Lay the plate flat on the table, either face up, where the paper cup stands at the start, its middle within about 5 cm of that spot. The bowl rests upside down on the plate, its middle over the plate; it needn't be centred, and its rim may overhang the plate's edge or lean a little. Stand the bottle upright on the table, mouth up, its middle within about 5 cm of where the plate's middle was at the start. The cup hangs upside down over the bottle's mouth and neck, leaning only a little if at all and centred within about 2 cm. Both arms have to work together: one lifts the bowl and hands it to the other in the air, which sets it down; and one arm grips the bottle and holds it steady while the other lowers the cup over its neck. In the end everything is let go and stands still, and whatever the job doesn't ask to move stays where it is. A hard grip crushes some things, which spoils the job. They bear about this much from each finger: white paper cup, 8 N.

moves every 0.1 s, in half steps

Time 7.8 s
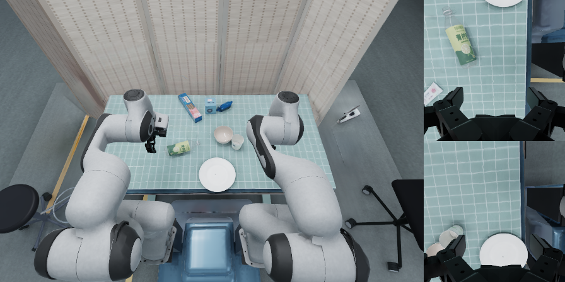C560 R559724371500600500494500400085e551641253 L431725376500600501495501400085e427640257

R500500500500548500500 L513512509499490494460
R500500500500596500500 L525524517500480488460
R500500500498610498500 L532536523499476485460
R498500500498608498500 L532534523499476485460
R498500500500608498500 L533530521497476485465
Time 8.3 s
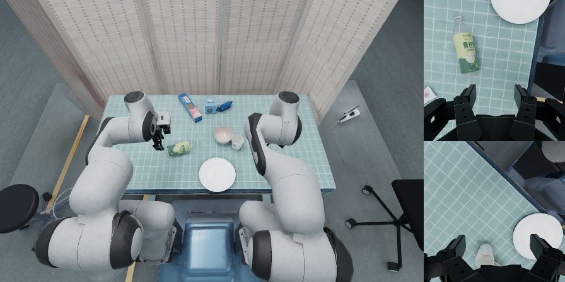C560 R559724371499600500419499441085e542641254 L438732380511599501514500401047e427638263

R498498500500608500500 L532530523497476485474
R498498500500610500500 L532532523495476485483
R498500500498610500500 L532530523497476485493
R498500500498608498500 L531530518495476485500
R496498499498608498500 L531530518495476485500
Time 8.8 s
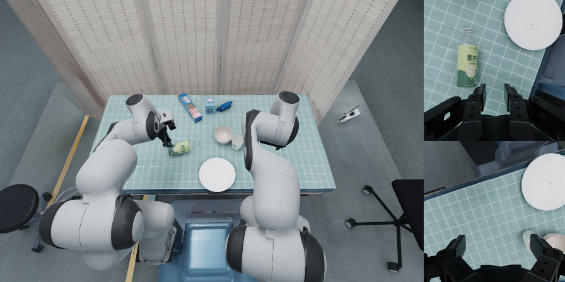C560 R559724371499600500408500539085e531642257 L445739385524597501535492407026e427635272

R509514516502574511500 L530532516493478484500
R520532532506538523500 L530532516495478485500
R532546543506526530500 L528532512493478484500
R532546543505526529500e527468572 L529532510493476484500
R523538541505526527500e524474568 L527532505490478486500
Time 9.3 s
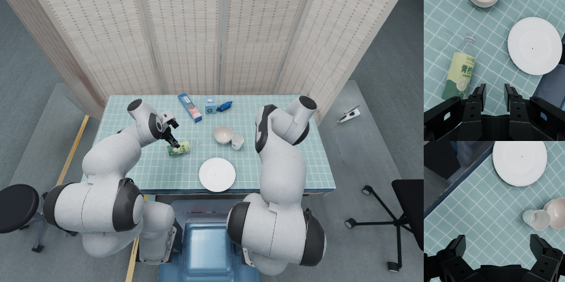C560 R565733379479598506432481570085e533638269 L452747387537593501552480417026e427633282

R525536539505526529500 L526532503490478486500
R525542541503526529500 L525534499491478484500
R524542543502524531500 L523534498491478484500
R517540538500524531500 L522534494490478486500
R511538537498524530500 L522532492489478486500
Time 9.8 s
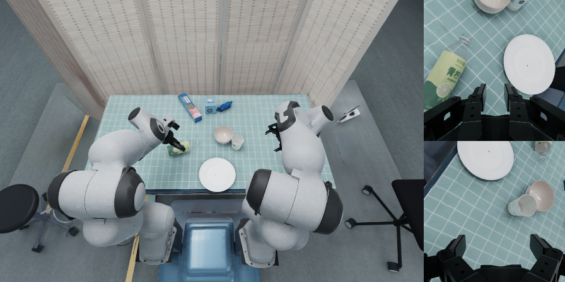C560 R570744388456589515458465584085e545633286 L458756386549587501564465432026e427632289

R505540536496524530500 L520534490489480486500
R501542535496522532500 L519536487489480486500
R496544532496522532500 L519536485487480485500
R492542529496522534500 L520536481487480483500
R484542530494520533500 L518536481487482483500
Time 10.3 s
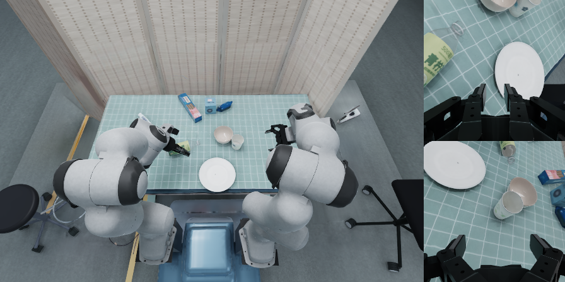C560 R569755396436574522488462592085e559634302 L463765382560580501569448450026e427632297

R483542527494518533500 L516534479487482485500
R477544526492518533500 L517534477484482487500
R473544525490518533500 L517534477485482485500
R471546525489516535500 L517536477485482485500
R468546526489516535500 L515538476485482485500
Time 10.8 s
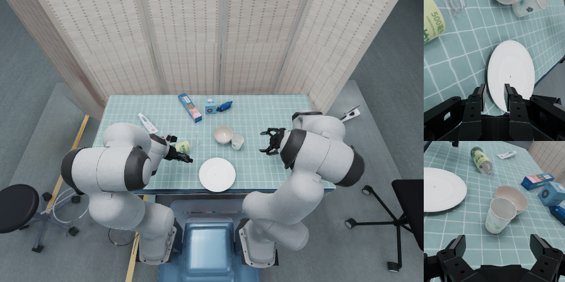C560 R561766401421554528514471595085e572640318 L467773375570571501568433471026e429634306

R469546525489514537500 L517536477485484485500
R467544522487514534500 L517534475483484484500
R469540523488510532500 L514532478484486487500
R474536519489508526500 L512528482488488489500
R481526517492506521500 L509522487490490490500
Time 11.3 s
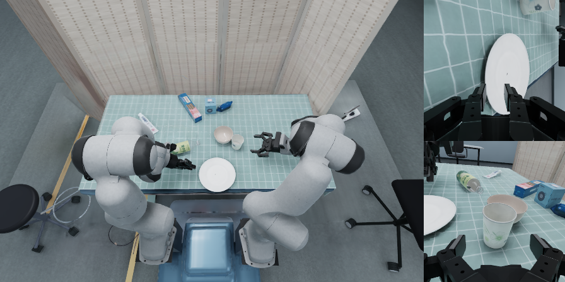C560 R553777406411534531529488595085e584652331 L471781369578563501563423489026e430636316

R492514511496504511500 L503512493495494495500
R493510507496502509500 L503510496495496495500
R490510508496502511500 L505508497495496495500
R488516508495502513500 L505512493493496495500
R493516507496502511500 L503512494494496497500
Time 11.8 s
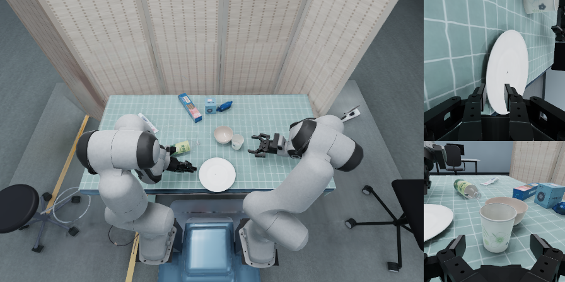C560 R550781407409526532532495595085e589657336 L472784367580560500560420496026e431638321

R495510507497502507500 L503508496497496495500
R492508509497502507500 L503508494497496495500
R491512506496502509500 L503510494495496495500
R495512505498502508500 L503508496
R501506504e496508511 L502504500
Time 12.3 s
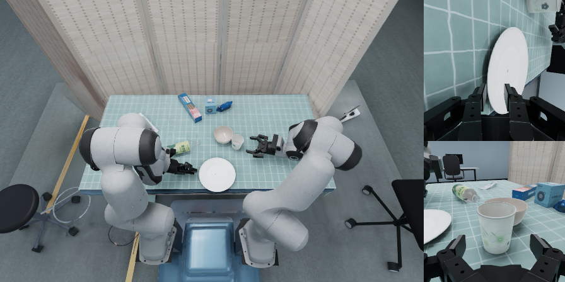C560 R549783408408521532533500594085e591662339 L473786366582557500557418500026e431639325

R501498504e491498506
hold
hold
hold
hold
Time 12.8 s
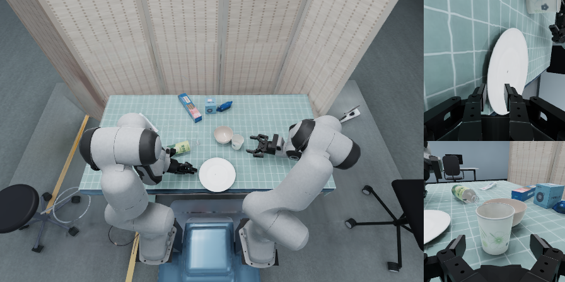C560 R549783409408521533533500594085e590661339 L473786366582557500557418500026e432639325

hold
hold
R478512500500514500500 L511516498
R453524499500528500500 L523532496
R431528507500520500500 L529536497
R432520524500506498500 L526528501
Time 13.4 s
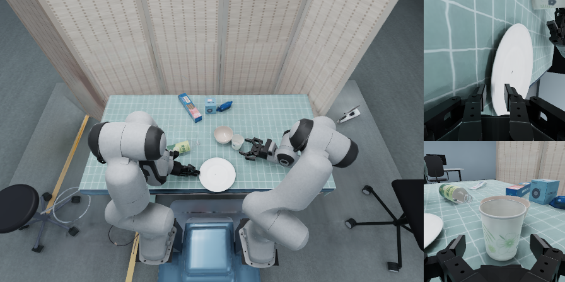C560 R539787409412520544545500589085e588662341 L477791365582557500557418500026e434642331

R452512540 L516516503
R458510527 L516508499
R462506517 L522504500
R472502519 L526502501
R475502515 L526502501
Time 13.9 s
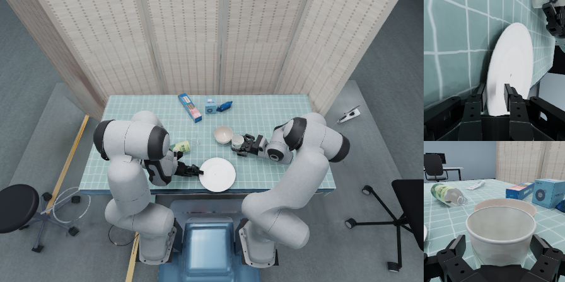C560 R529789416412521544545500589085e585664345 L482792366582557501557418500026e436643332

R489502506 L514502501
R500500502 L506502501
R502500500500500500474 L500502500500500502474
R502500502500500500474 L500502500500500502474
R500498502500500500479 L500500500500500500478
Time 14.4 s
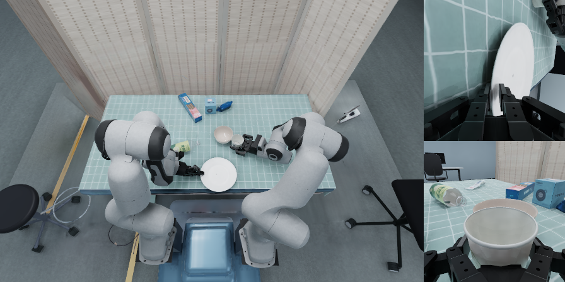C560 R528789416413521544545500589065e585664345 L483793366582557501557418500010e437643332

R500498502500500500489 L502498500500500500488
L500500500500500500492
L500500500500500500493
R500452500 L500476500500500488493
R500406500 L500450500499500473493
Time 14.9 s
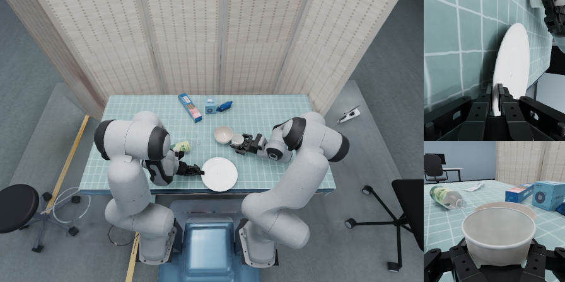C560 R528784417412521544545500589059e583661343 L484790366585552501552415500006e436643332

R500372498 L496434499501500464493
R499378494 L490440498501500465500
R499436494 L499464496500500480500
R501484496 L501488496499500494500
R500510498
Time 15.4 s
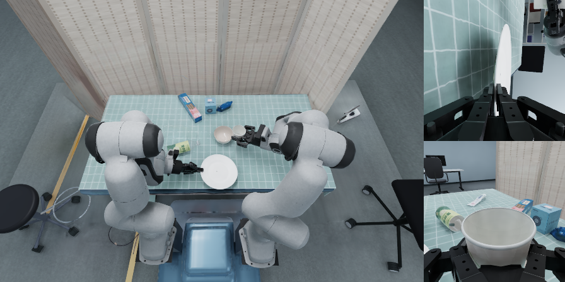C560 R528765416413521544545500589059e575647330 L483781366593536501536407501003e431643332

R502506500 L502496500
R502496502
hold
hold
hold
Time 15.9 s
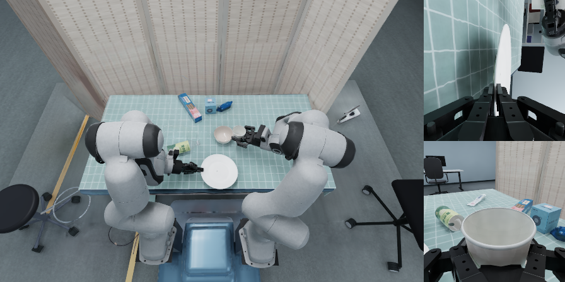C560 R528765416413521544545500589059e575647330 L483780366593536501536407501003e432643332

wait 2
R503478482508492500500 L526500515
R505458464515484497500 L551500532
R511450453515482497500 L565502541
R509452455515482497500 L563506541
R505456454516482499500 L556504539
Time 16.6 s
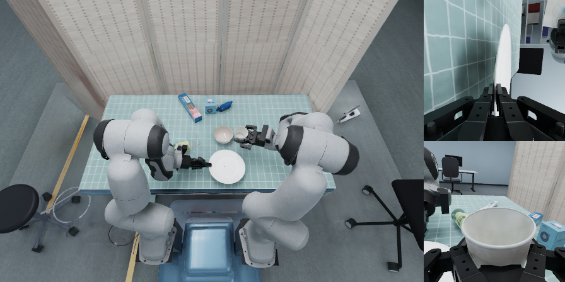C560 R529755407408518534532487594059e572642323 L495779374593536501536407501003e436644334

R508456457516482499500 L558504540
R511454455516482499500 L560506538
R508452457518482499500 L560506540
R506454456516484499500 L558504540
R506456456516484499500 L560504540
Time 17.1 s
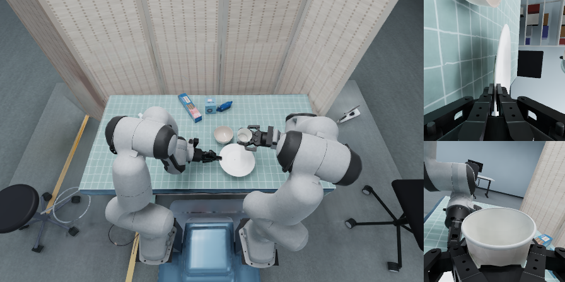C560 R531742396403514522518472594059e568638315 L510779383593536501536407501003e442647337

R507454454518482499500 L561506540
R508454457518482501500 L560506540
R511452455518484501500 L549524532500500512497
R509454455518484501500 L534536523500500520497
R506458458516486501500 L528538516500500520497
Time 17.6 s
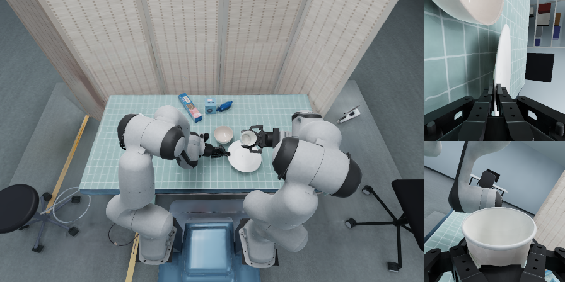C560 R532730385401510509504456590059e563635307 L522784391590544501544410500003e448651340

R505476476508492502500 L519520510500500510497
R503482482508492502500 L505522505500500508497
R504482480508492502500 L498522500500500510497
R506478479508492502500 L500526500500500512497
R507482483506494501500 L502526500500500512496
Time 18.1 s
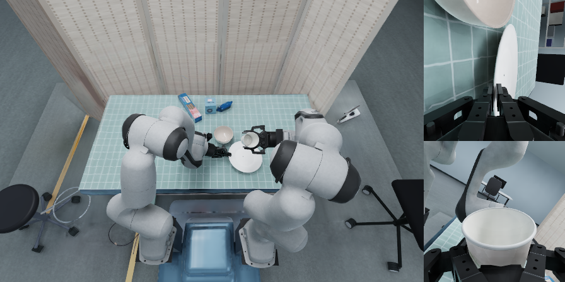C560 R533724380400508503499450586059e561634304 L523788392586551501551414500005e450652341

R503486486506494501500 L504524499498500510496
R502490490506496501500 L504522499498500510495
R504488489504496501500 L504520499498502508495
R504488489504496501500 L505518497500502508494
R504490489504496501500 L505520497500502508494
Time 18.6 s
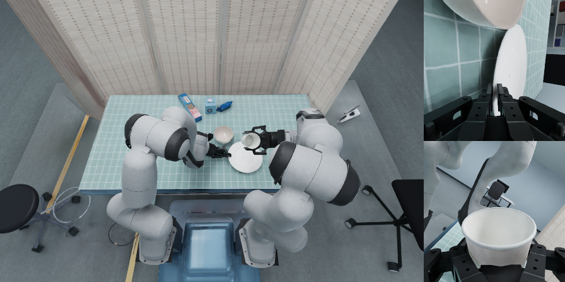C560 R533721378400507500496446584059e560634303 L522790393583556501556417500007e452652341

R503494493 L505518497499500506494
R503498496 L507512497
L505510497
L505508497500500502519
L505508497500500502519
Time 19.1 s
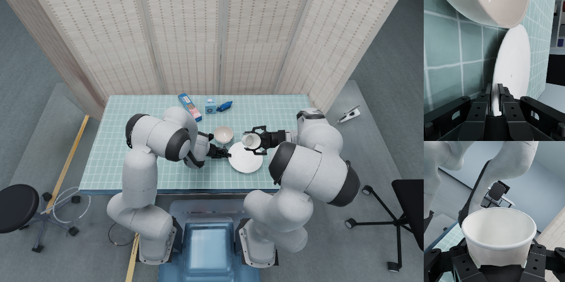C560 R533721377400507499496446584059e560634302 L523792392582557501557418501013e452653341

L505508497500500502517
L502500500500500500508
hold
hold
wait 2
R500500500541498500500 L476482499
